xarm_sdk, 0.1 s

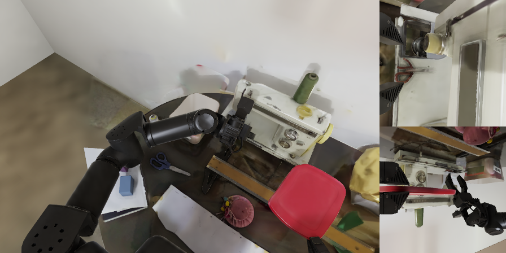R 344 -294 200, 81 59 -4, 3 2 100, 11. L 644 41 113, 54 0 -84, -2 -100 -1, 63. Camera 123 -20 899, 46 28 -84, 50 -86 -1
right.set_servo_cartesian([344.4, -293.8, 199.7, 92.1, 0.0, 126.0])
right.set_gripper_position(87)
left.set_servo_cartesian([644.1, 40.9, 112.7, -179.3, -32.9, -1.6])
left.set_gripper_position(497)

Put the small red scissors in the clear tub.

right.set_servo_cartesian([344.4, -293.6, 199.8, 92.1, 0.0, 126.1])
right.set_gripper_position(0)
left.set_servo_cartesian([644.2, 35.2, 109.3, -179.7, -33.4, -1.1])
left.set_gripper_position(507)
